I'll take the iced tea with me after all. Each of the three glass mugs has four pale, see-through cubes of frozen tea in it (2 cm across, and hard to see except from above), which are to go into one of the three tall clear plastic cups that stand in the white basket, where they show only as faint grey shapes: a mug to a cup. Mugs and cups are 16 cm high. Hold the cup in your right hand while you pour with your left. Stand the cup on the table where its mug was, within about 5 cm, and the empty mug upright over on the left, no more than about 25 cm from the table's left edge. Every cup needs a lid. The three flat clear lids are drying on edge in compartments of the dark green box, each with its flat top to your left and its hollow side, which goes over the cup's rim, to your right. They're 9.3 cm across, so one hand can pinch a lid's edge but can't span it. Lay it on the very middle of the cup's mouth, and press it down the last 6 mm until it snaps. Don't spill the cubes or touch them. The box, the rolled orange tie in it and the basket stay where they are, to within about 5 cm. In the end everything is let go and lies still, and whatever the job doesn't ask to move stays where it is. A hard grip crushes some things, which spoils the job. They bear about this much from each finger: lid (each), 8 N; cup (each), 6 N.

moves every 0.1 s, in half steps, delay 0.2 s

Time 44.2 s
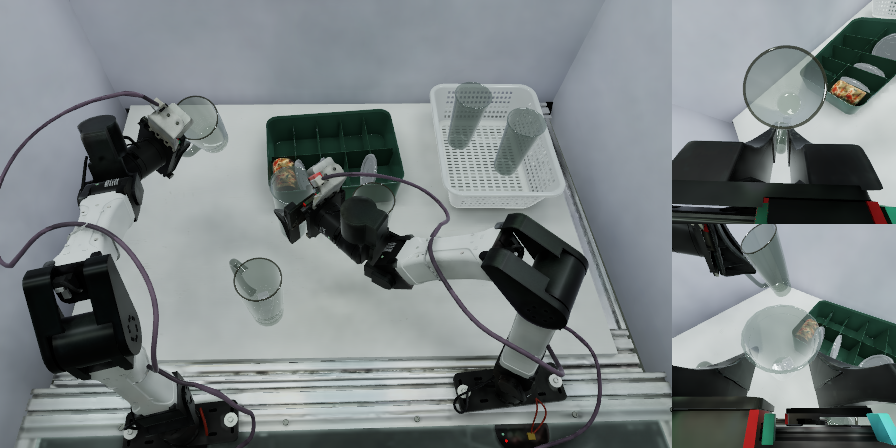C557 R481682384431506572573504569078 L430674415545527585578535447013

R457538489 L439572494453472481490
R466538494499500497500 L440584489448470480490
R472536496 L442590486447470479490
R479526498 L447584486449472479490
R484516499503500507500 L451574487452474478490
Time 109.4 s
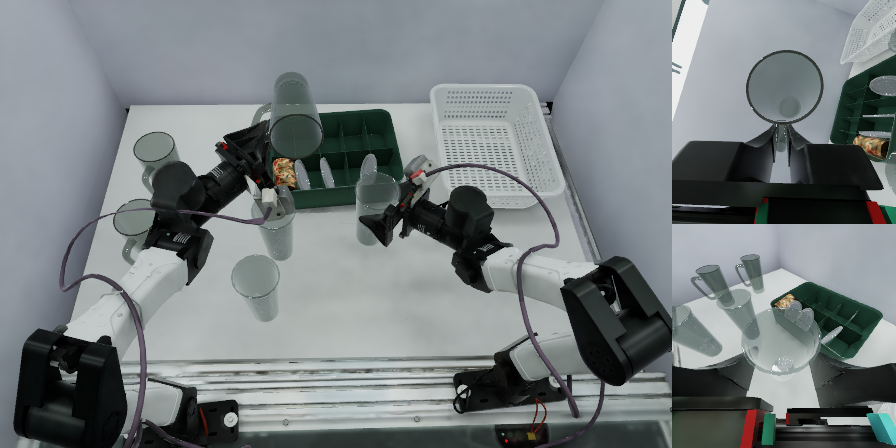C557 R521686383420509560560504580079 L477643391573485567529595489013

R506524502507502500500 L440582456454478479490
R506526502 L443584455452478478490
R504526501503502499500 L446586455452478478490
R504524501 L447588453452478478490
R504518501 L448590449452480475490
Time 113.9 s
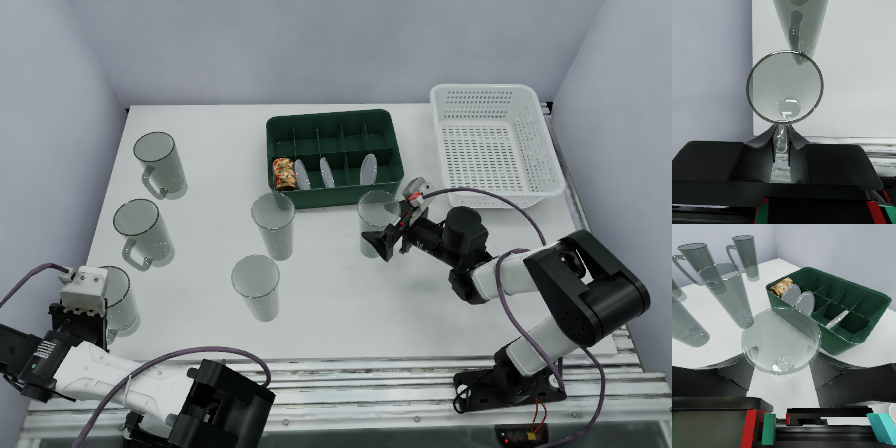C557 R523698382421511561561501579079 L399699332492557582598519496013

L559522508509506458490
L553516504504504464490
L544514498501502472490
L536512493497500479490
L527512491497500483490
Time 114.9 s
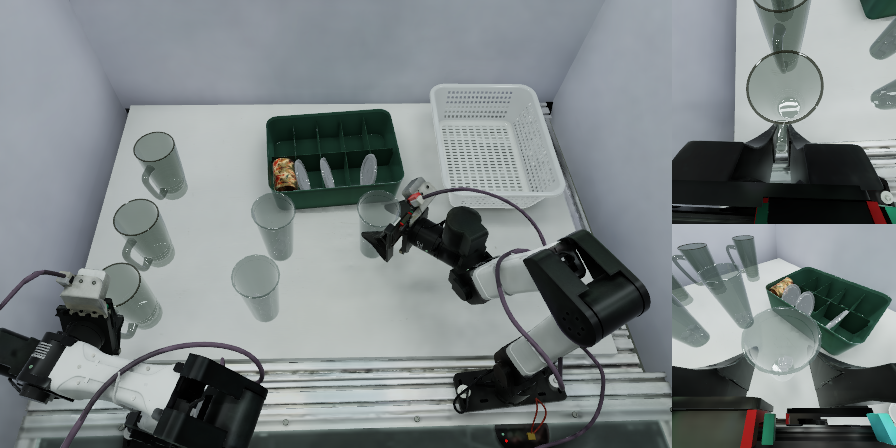C557 R523698382421511561561501579079 L405700334504551586600505493013

L507510493494498494490
L504508493493496496490
L504510493493496496490
L504510493493498496490
L502510494495498497490
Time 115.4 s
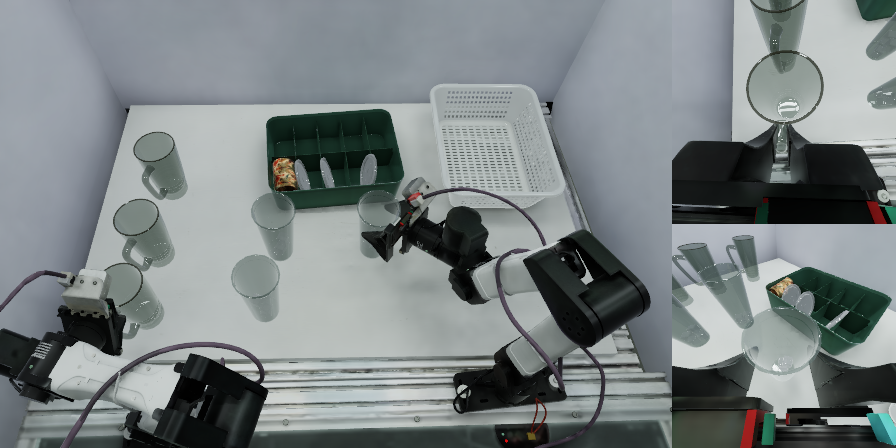C557 R523698382421511561561501579079 L406700334505551586600503493013

L499508494494498498490
L499506494
L498506496
R500502500498500499514 L498506496496498499534
R500502500498500499508 L496506495497498501534
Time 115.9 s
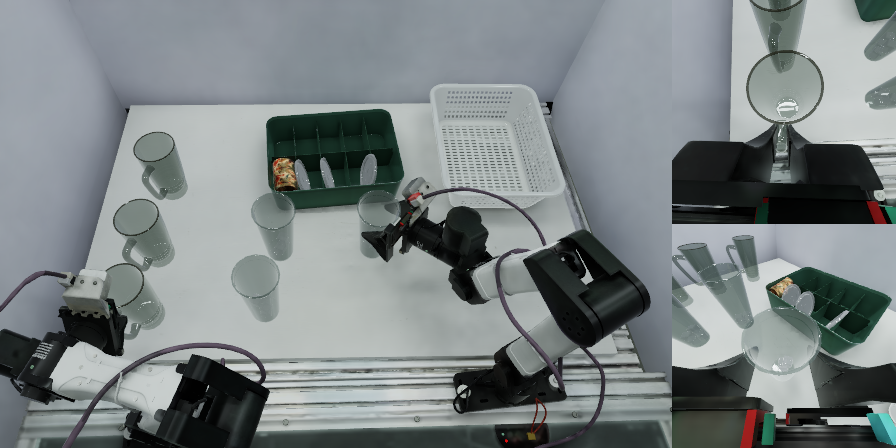C557 R523698382421511561561501579079 L406700334505551586600502493013

R500500500500500500507 L494504498498500503530
R499490502 L480488508507504514500
R498484503507500504500 L475482512510504518500
R498484503507500504500 L477480513510504518500
R498484503506500502500 L478480512511504517500
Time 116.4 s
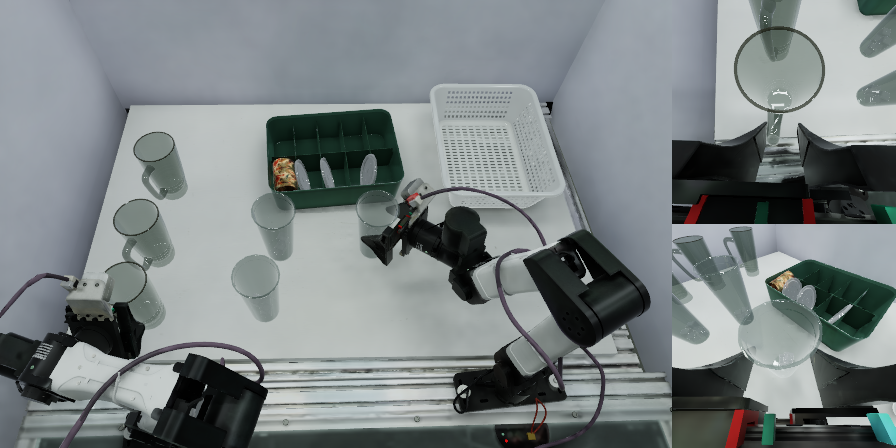C557 R523701382422514561561503579087 L409704332508556582600492496046

R509486494506500502500 L481466504508504513500
R519488486 L487452494506504509500
R535490468502498501500 L499428483503504502500
R543496452497494501500 L518414473501506496500
R535504451494492498500 L534428474500508488500
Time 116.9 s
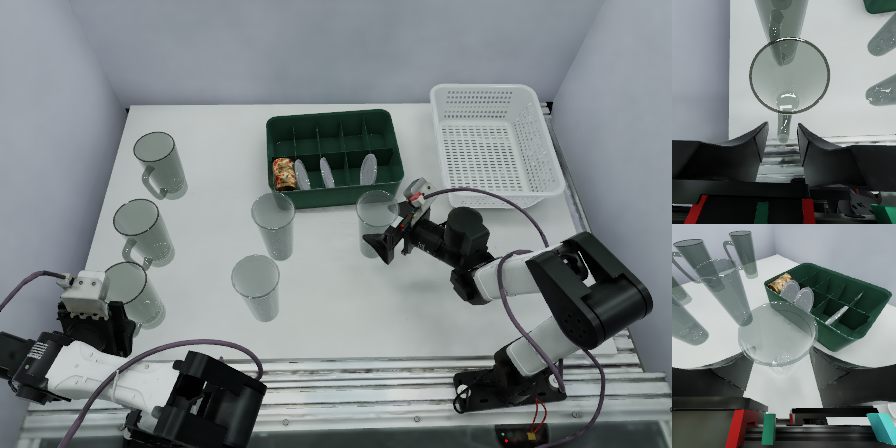C557 R525699382422512562563502578087 L405700332503555584600501495046

R542500451481490500500 L546428485493508486500
R552496453469490504500 L554428495483506482500
R562494452462492504500 L550422500478504486500
R549486470462498506460 L550440504476502489500
R530484491462502506460 L550466504474498488500
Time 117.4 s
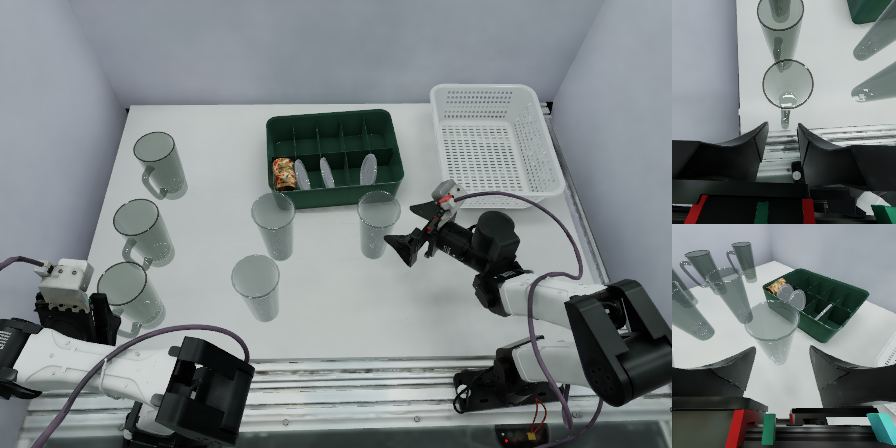C557 R536692378423509564564504577087 L407685329506557582600501491046

R523468515468508508460 L551480507473498490500
R517470518477508506487 L532486502478494493500
R511470534478514505491 L528482511481494500460
R503474550476520503500 L533480519481494504460
R502472566476526503500 L542476530481500507471
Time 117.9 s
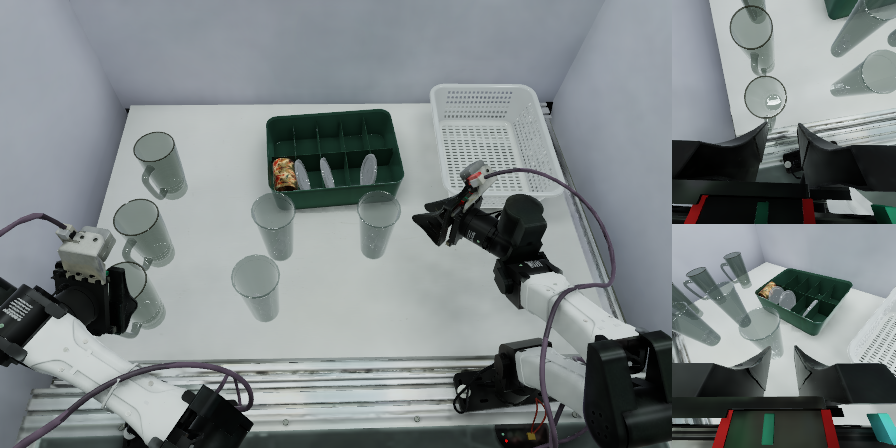C557 R544685380427514567569515571037 L416678332515566574598497483040

R493486577473530501500 L546472535482498510500
R484502578471532500500 L542474537482492510500
R479510572469530499500 L539478540482492510500
R481514573471532497500 L539480542483490511505
R482514574471534497500 L540484548483488511505
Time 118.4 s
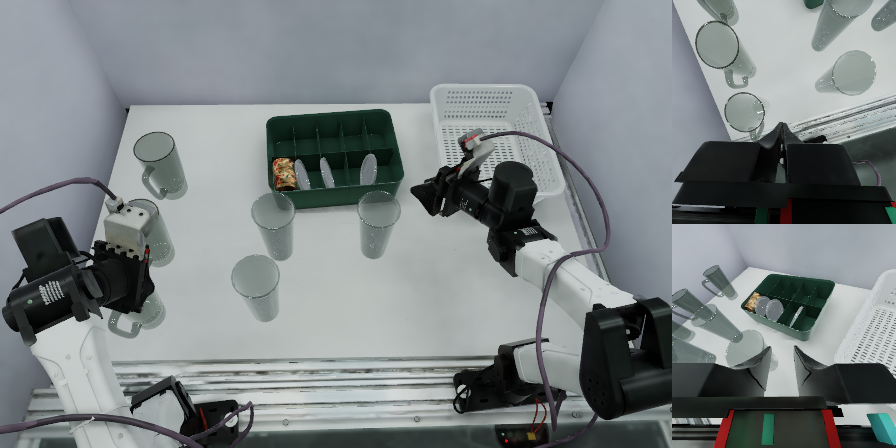C557 R544681393438522575578524558036 L430675338523574563595498468001

R480514571473532497500 L541484546485490512500
R477518571473534497500 L546478547487490513500
R477522571472534496500 L547476548490490512500
R477518568473532497500 L547476545490492512500
R477518571473532497500 L552480541487494513500
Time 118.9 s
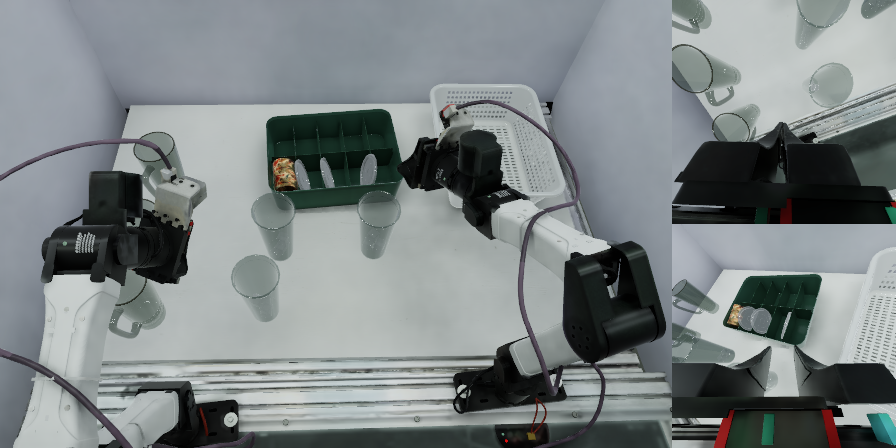C557 R540683407451534580587530540036 L442674344523583550592497462001

R477518571473532497500 L553480540484494513500
R480516552478524497500 L539482528488494511500
R479518543482520498500 L537484524488492511500
R479520536482518498500 L536484519487492513500
R479512529487512498500 L529482514491494511500
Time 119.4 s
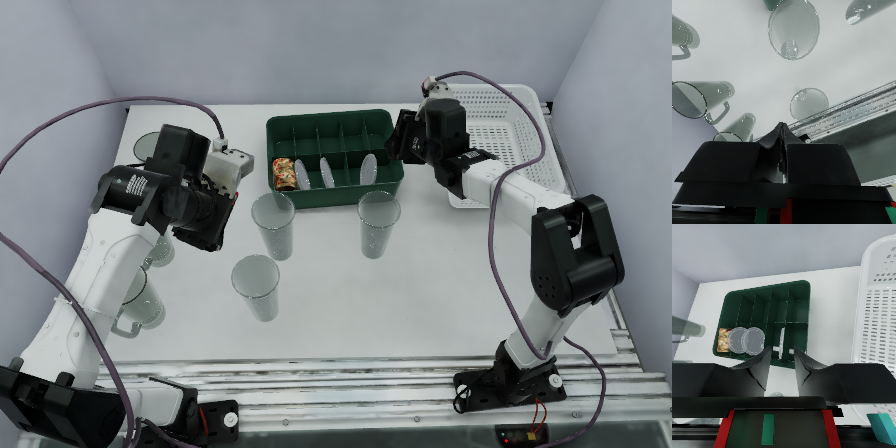C557 R535685423466545583592533520036 L456671354522589541590498456001

R477518516489508498500 L530486517492494509500
R482524498489504498500 L520488513493494507500
R482526495491502496500 L522482517496496507500
R481524497492500497500 L524484518497496508500
R481518497492500497500 L517490511497496508500
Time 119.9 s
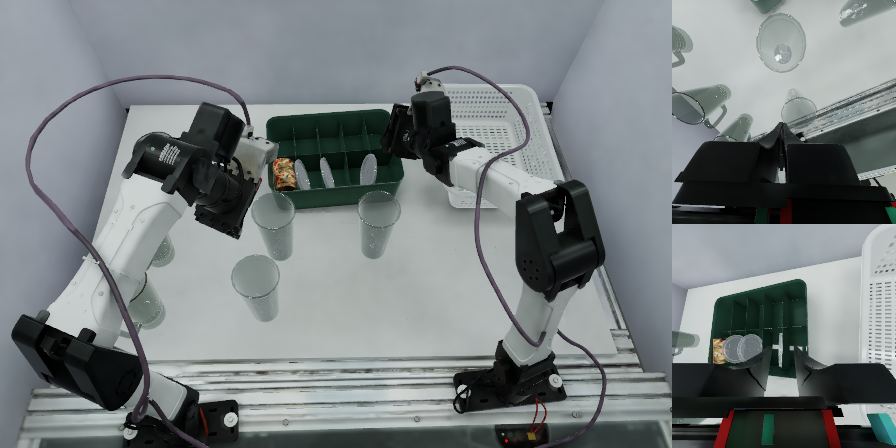C557 R533690429473551582594533510036 L464669358519592534589498455001

R482512498 L512492508497496508500
R482506498 L506490506498494506500
R482506498 L504488508500494507500
R482508498497498498500 L507490507500496507500
R482508498 L507490507500496507500
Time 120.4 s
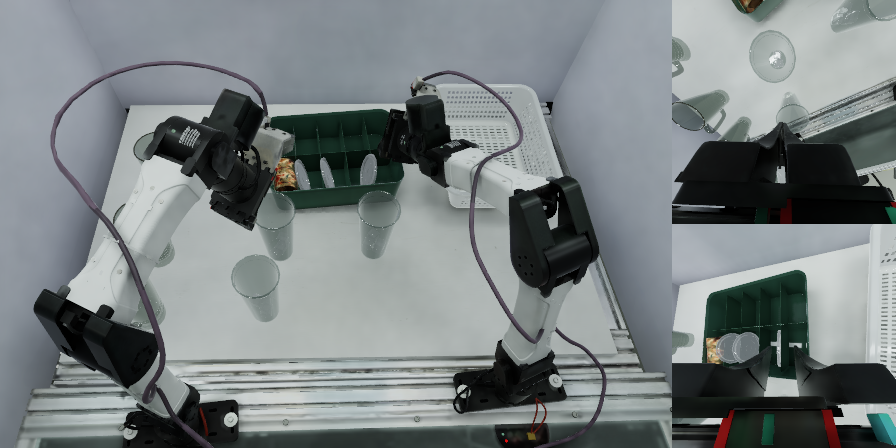C557 R532694429474554580594533508036 L469668361519593531589497454001

R482506498 L504492505500496507500
R482502498 L498494503501494506500
R482498498 L493494500501494506500
R484496499 L492494497501494506500
R484496499 L493494500501494506500
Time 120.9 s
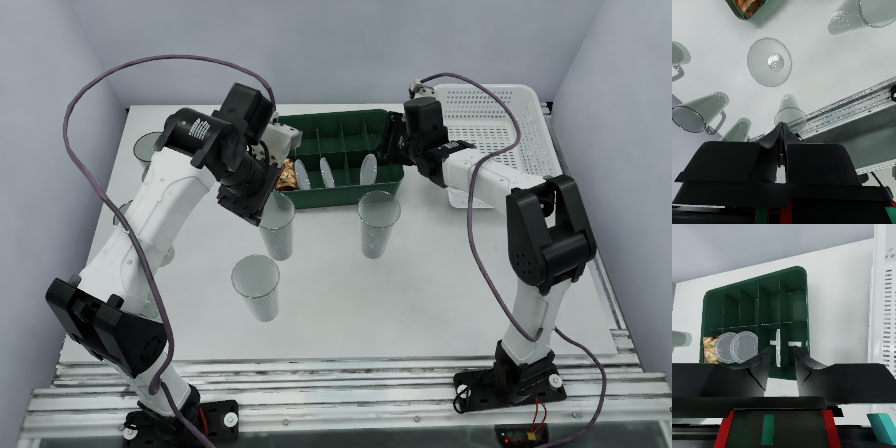C557 R532695428474555580594532508036 L472667363519594530588497453001

R484496499 L493492500502494504500
R487498498 L494494501502496504500
R492498497 L496498499
hold
hold
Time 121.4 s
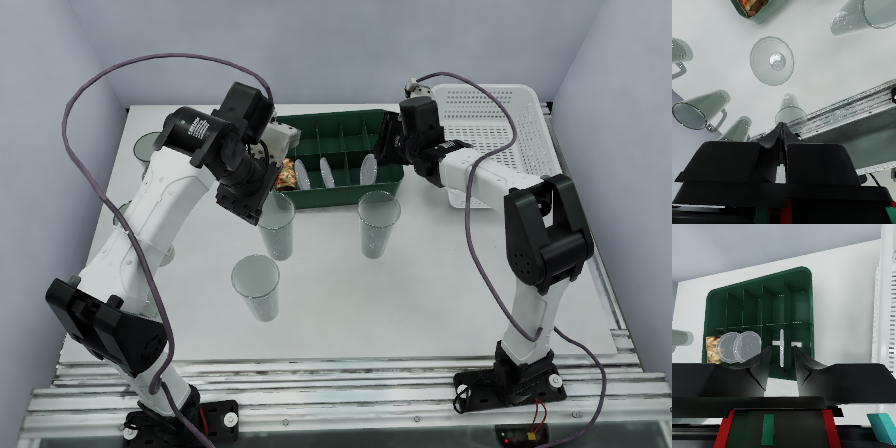C557 R530695429474555580594532509036 L471667363517594531589498455001

hold
hold
hold
hold
R492516502
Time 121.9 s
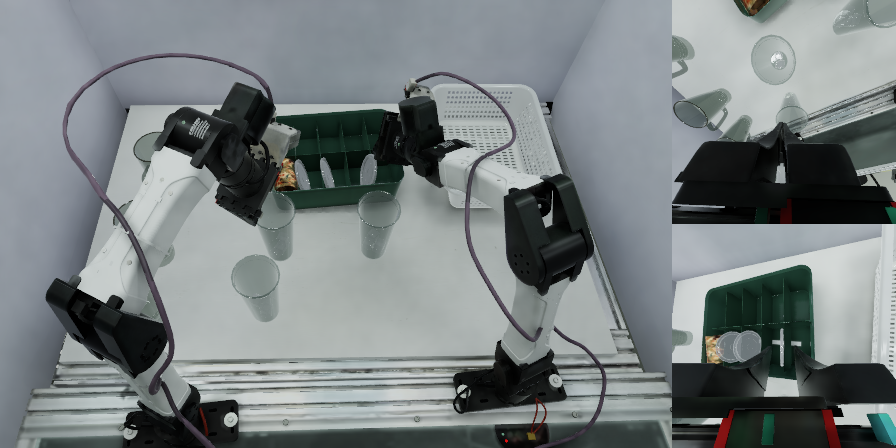C557 R530695428474555579594532509036 L471667363516594531590500455001

R486528500
R483530501
R483530501503502502500
R484526502505504503500
R492522502505504503500
R492530497
R497534493
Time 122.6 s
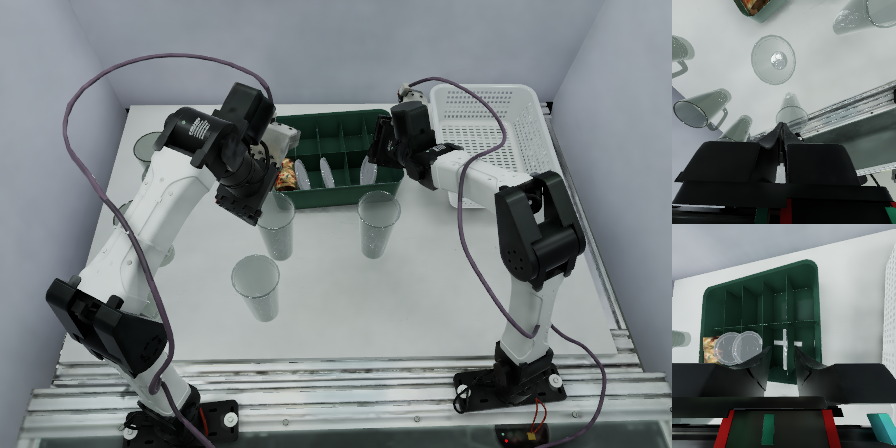C557 R527698429474555579594532508036 L471667363516594531590500455001

R497532493
R497534491
R498534489
R499536487497498498500
R502536487
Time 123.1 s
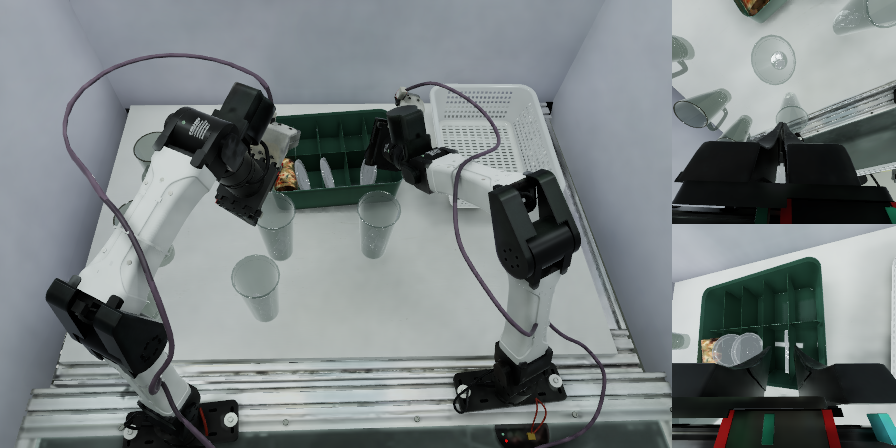C557 R525701429475554580594533508036 L471667363516594531590500455001

R502530489
R502526489
R502522489
R502522489
R502524489
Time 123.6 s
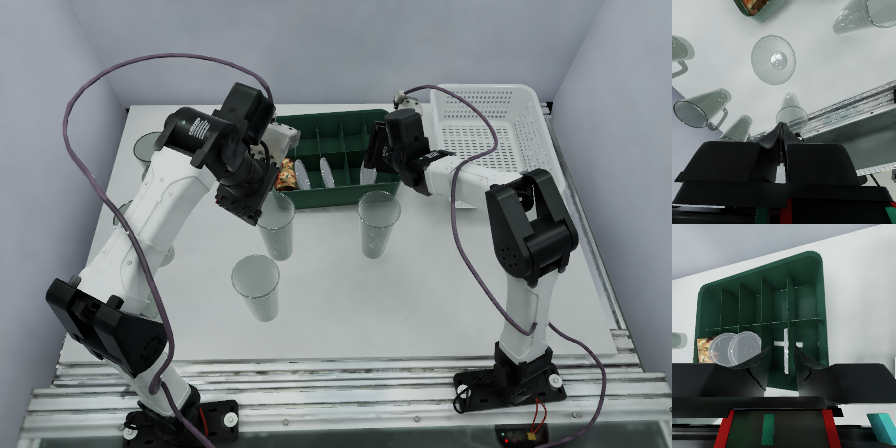C557 R525703429475555580594533508036 L471667363516594531590500455001

R502524489
R502520489
R499510494
hold
R497496501
hold
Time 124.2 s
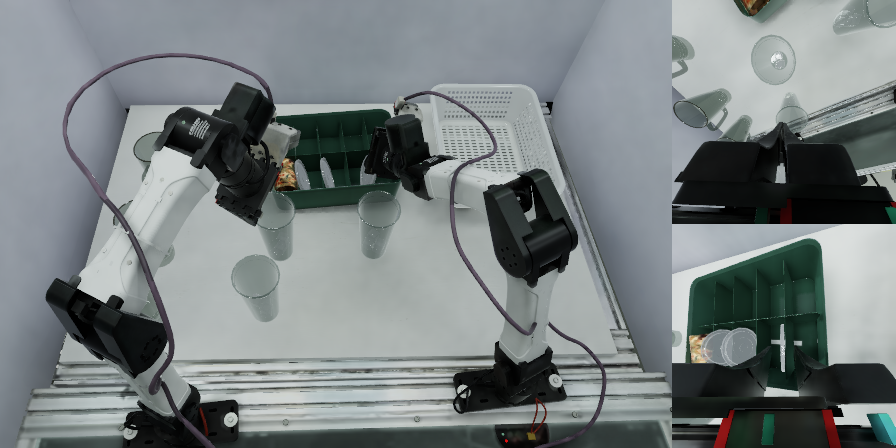C557 R526706428475556579594532507036 L471667363516594531590500455001

hold
hold
R501500498500500500471
R501500498500500500471
R501500498500500500480
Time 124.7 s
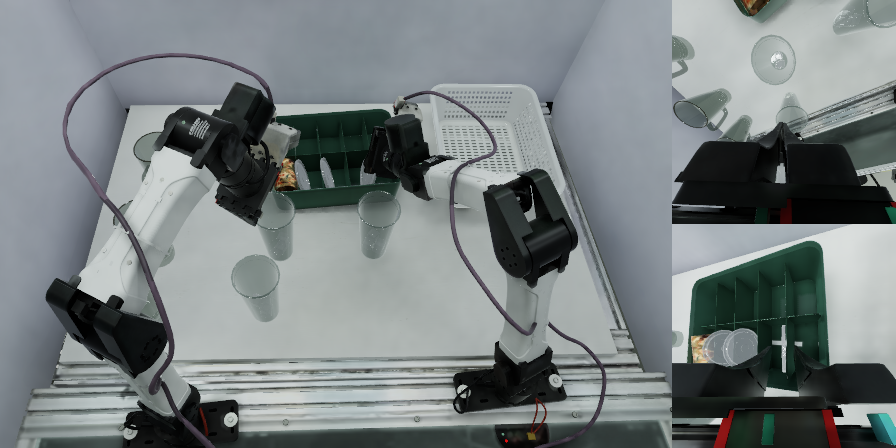C557 R525705428475555579594532508032 L471667363516594531590500455001

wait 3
R507470497498500499507 L507498514
R514440497 L513498528
R516432498497500498500 L515498532
R513404494498502503500 L515506529
R511380495502504508500 L510512521495500504500
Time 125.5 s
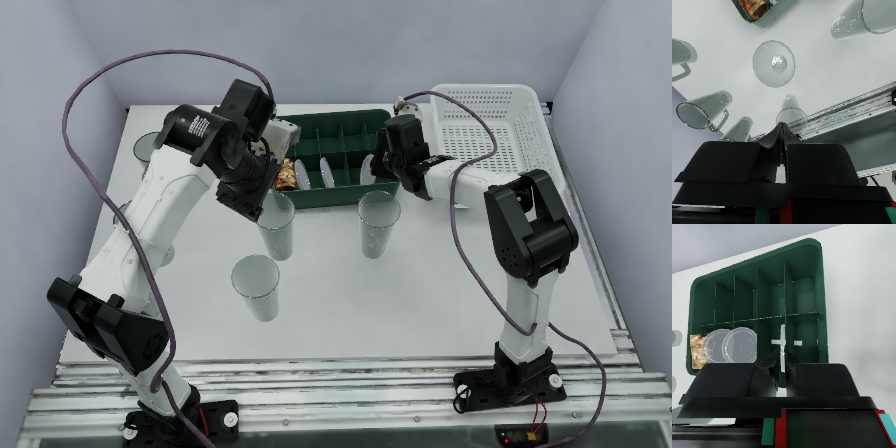C557 R526705427475557578595532507006 L472665365517593533590500455001

R512382493502506511500 L508508517
R504376491507510522500 L507506514
R494378487510514528500 L507508512493500503500
R491392485509514530500 L504510508493500503500
R478396471512514537500 L504512508491500503500
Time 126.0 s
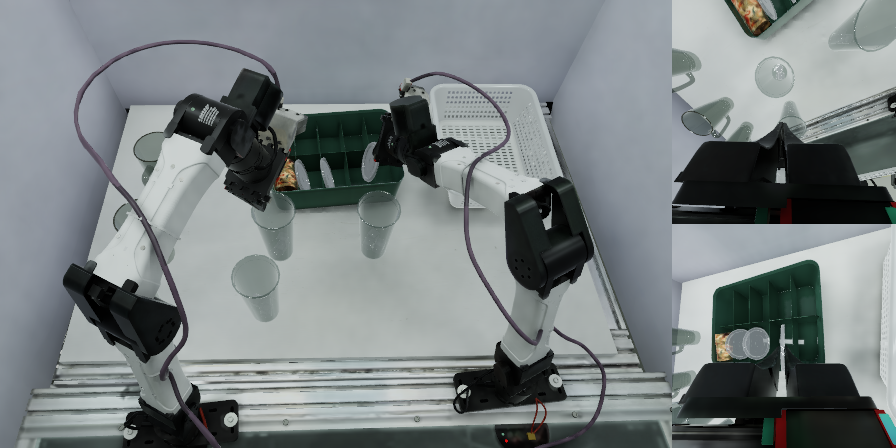C557 R526691425474556579593535506006 L474665369517593534590500455001

R471402460513516542500 L504512508491500503500
R461412446514518548500 L507510512493500503500
R461422443514522552500 L505512511493500503500
R463430447516526556500 L504510508493500503500
R466436449515528560500 L503508509
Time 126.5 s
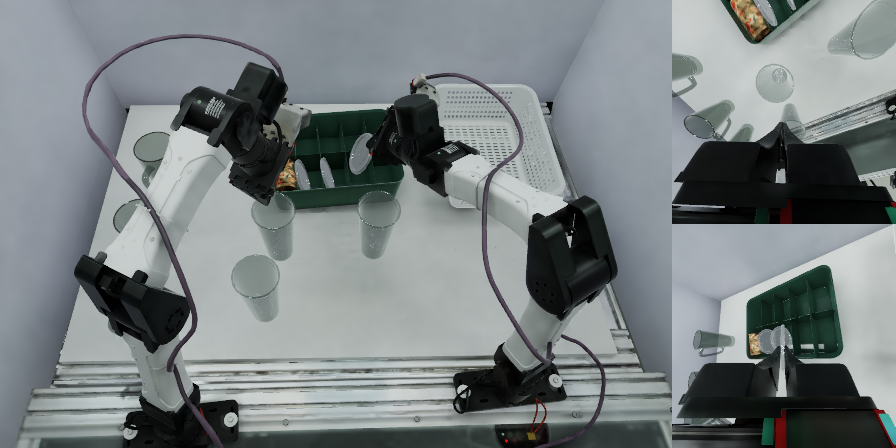C557 R521678417469546583585553502006 L475665372517593533590500455001

R467440448517530561500 L503508507
R468442450518530564500 L501512503493500503500
R468442450519532565500 L498512499493500503500
R471446450520532568500 L499512497493500503500
R474450449520532568500 L499512497493500503500
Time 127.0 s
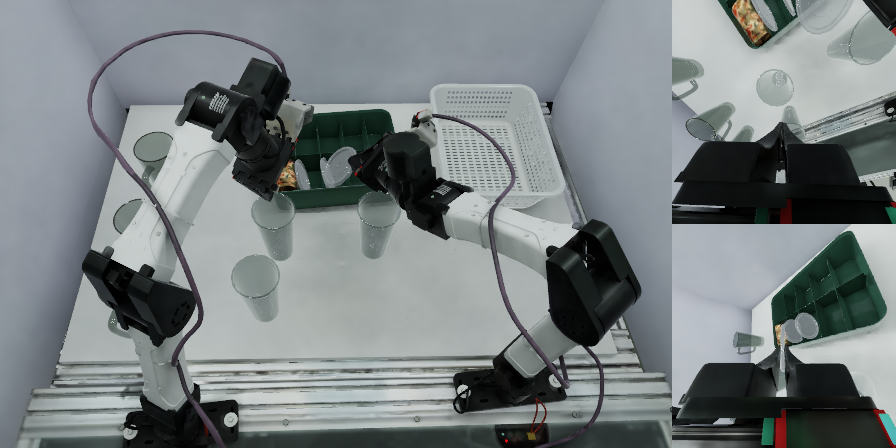C557 R512675403467533588565576496006 L476665374517592534590500455001

R476452449519534570500 L499512497493500503500
R478454450519534570500 L499510497495500504500
R481456449518534571500 L498508499
R481470449516534570500
R482488450512532565500
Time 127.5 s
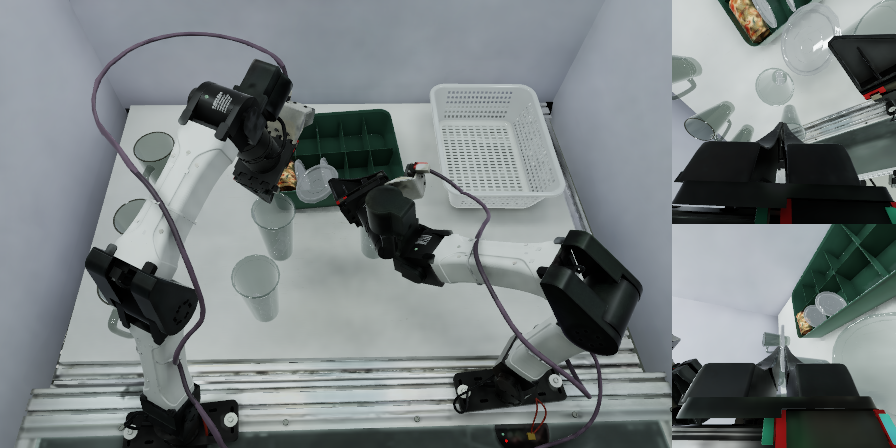C557 R503674389469516594536593496006 L476667374516593532590500455001

R492492468508528550500
R498494477506522538500
R500494486505518529500
R498508484503514521500
R493520481500508512500
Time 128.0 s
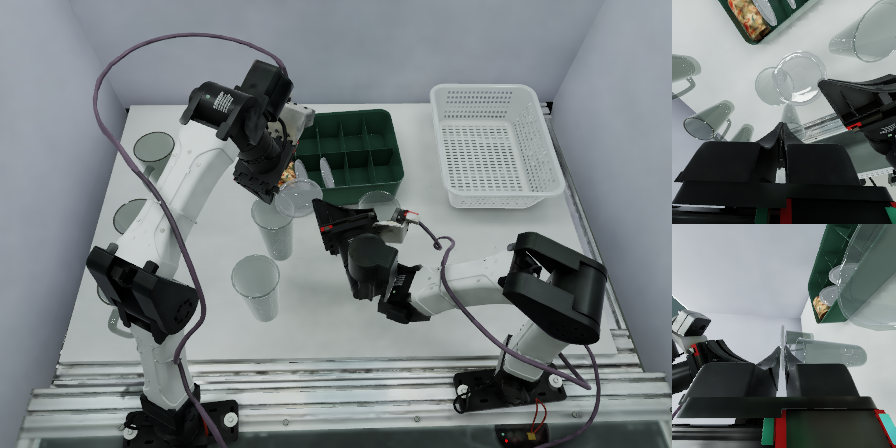C557 R497675378476502597508600499006 L476667374516594531590500455001

R492520483499506509500
R495514489500506507500
R496514492498506506500
R496516492
R496516492
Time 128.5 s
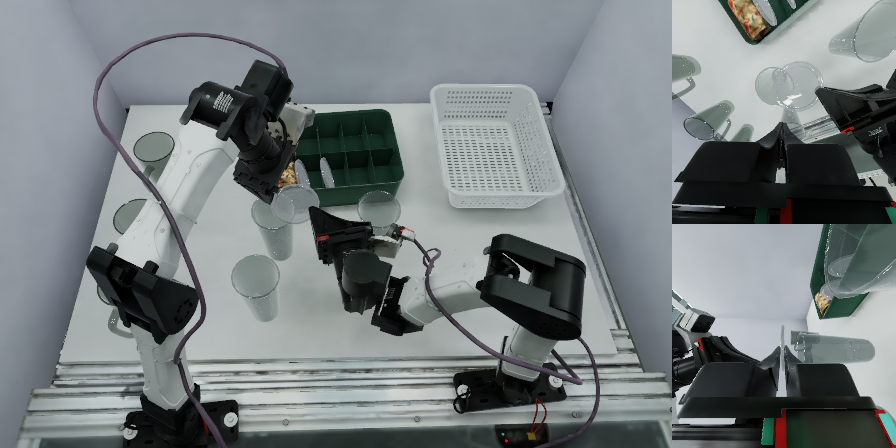C557 R495677375479500598500600500006 L476667374516594531590500455001

R496516492
R494518494
R498514496
R500510500
R501508503
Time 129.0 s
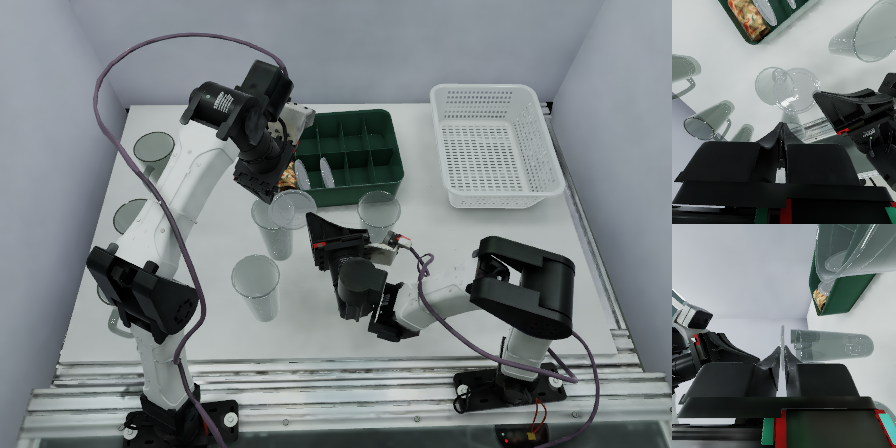C557 R494679373480500598499600500006 L476667374516594531590500455001

R501508503
R501508503
R501508503
R499506502
R499504502
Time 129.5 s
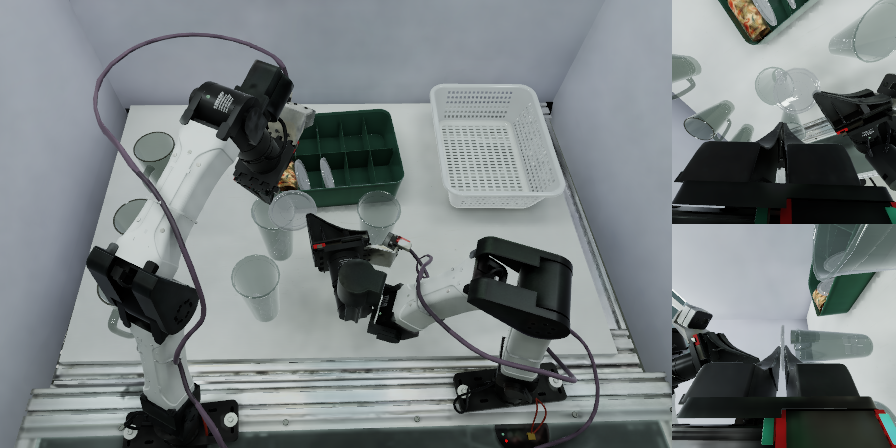C557 R494679372481500598498600500006 L476667374516594531590500455001

hold
hold
hold
hold
hold
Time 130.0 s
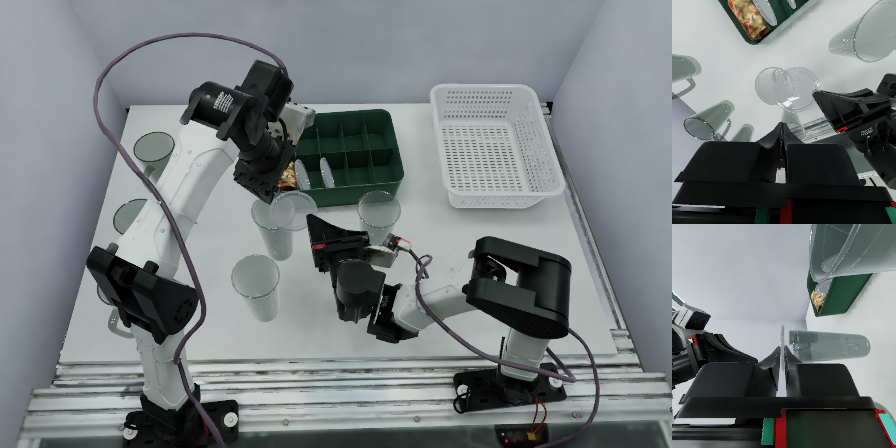C557 R494680372481500598499600499006 L476667374516594531590500455001

R499496502
R499496502
R497496501
R480494508
R466494516498498499500
R459496519
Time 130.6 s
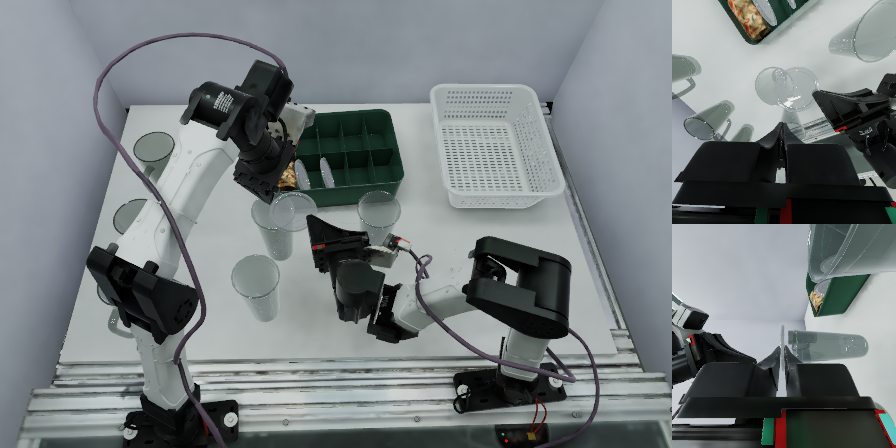C557 R494681372481501598500600499006 L476667374516594531590500455001

R463500516497498493500
R470506514497498493500
R481508511497498493500
R481508511497498493500
R482506512497498493500
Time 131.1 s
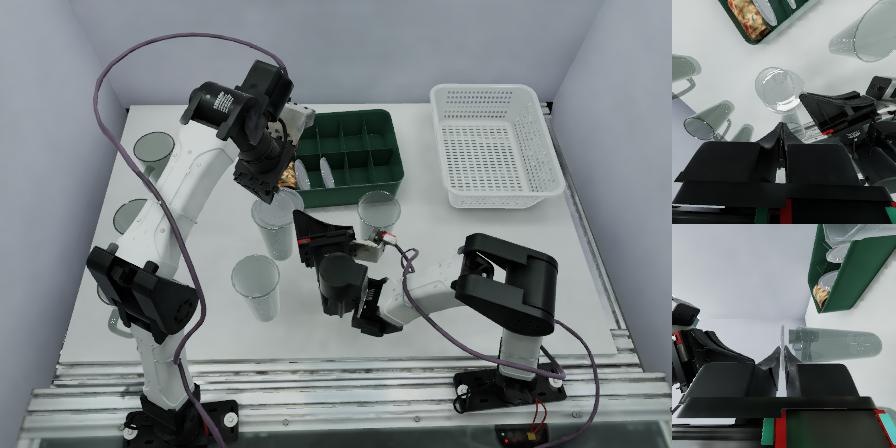C557 R487679375481502598501600498006 L476667374516594531590500455001

R485502512
R485504512
R487508513498500496500
R486510515497500493500
R487510516496500492500
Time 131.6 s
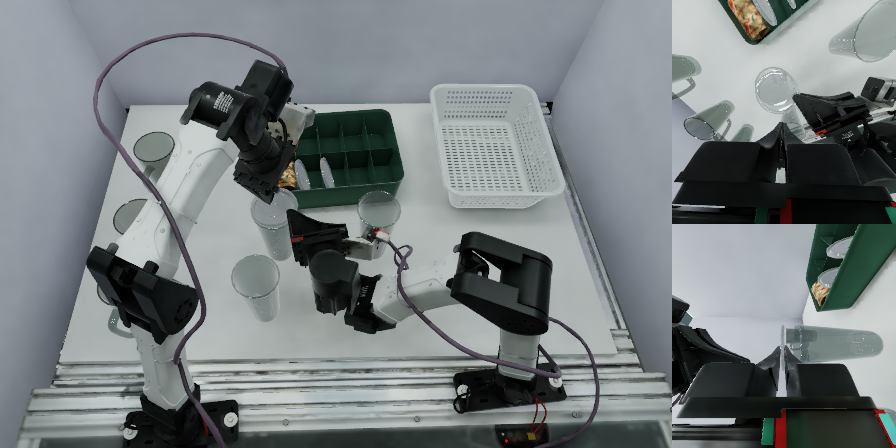C557 R485680375481503598504600497006 L476667374516594531590500455001

R494506513497500493500
R498506511
R501504510
R501504510
R501502510
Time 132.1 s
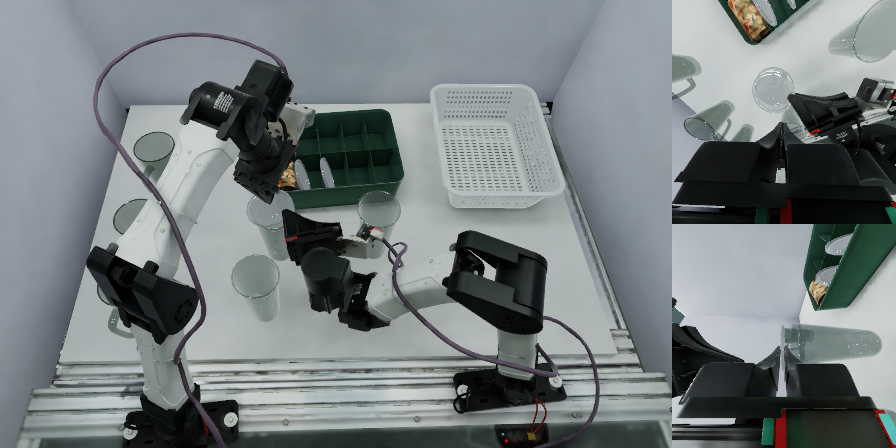C557 R483681376481506598507600496006 L476667374516594531590500455001

R501500510
R499500509
R498498506
hold
hold
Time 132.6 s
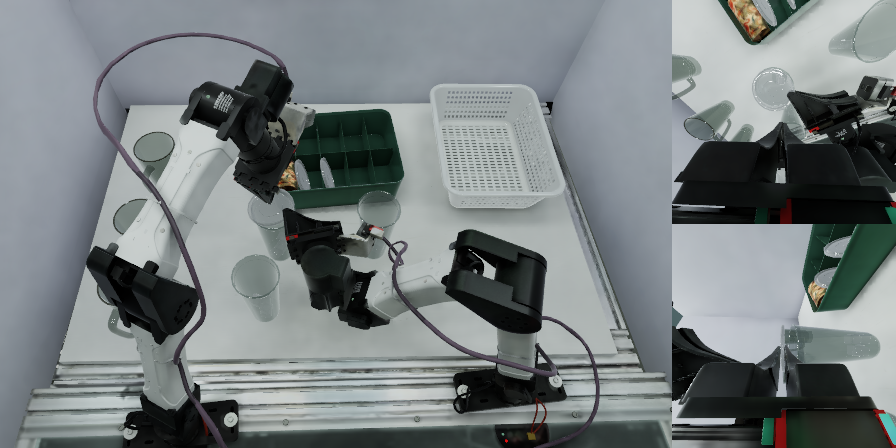C557 R483682377482506598508600495006 L476667374516594531590500455001

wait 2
R505500503
R508500505
R509500504
R508500503
R506500499
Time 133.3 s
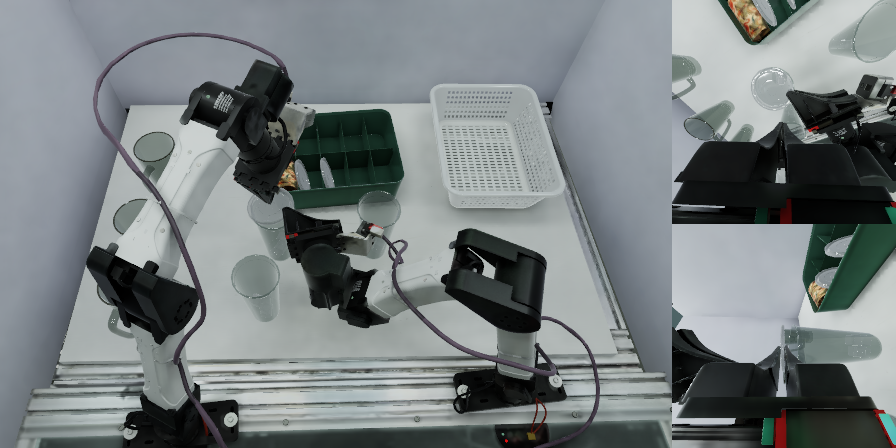C557 R483682378481506598508600495006 L476667374516594531590500455001

R507500497
R507500497
R507500497
R507500497
R507500497
R507500497
R506498499
R504494498
R503492499
R503490499
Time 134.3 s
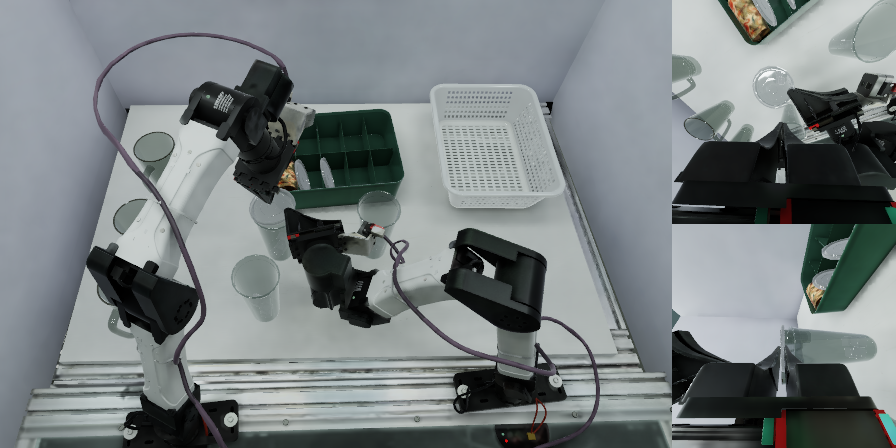C557 R483683378481507598509599495006 L476667374516594531590500455001

R500492500
R500494500
hold
hold
hold
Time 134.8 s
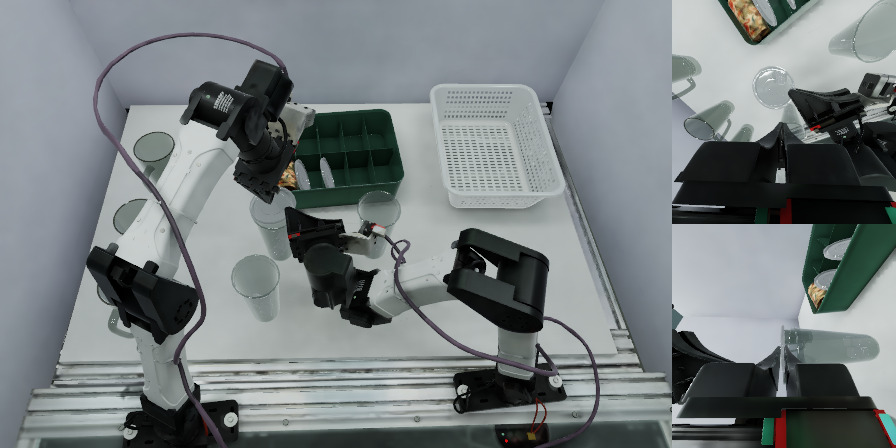C557 R484682378481506598508600495006 L476667374516594531590500455001

R500500500500500500514
R500500500500500500509
R500500500500500500507
hold
hold
hold
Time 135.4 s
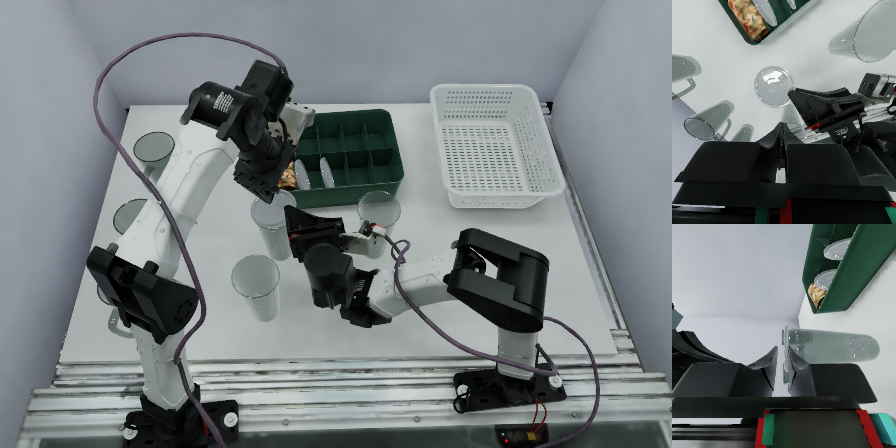C557 R484682378481506598508600495016 L476667374516594531590500455001

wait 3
R517494492
R534488484
R534488484
R530486479
R521494475
R520506470
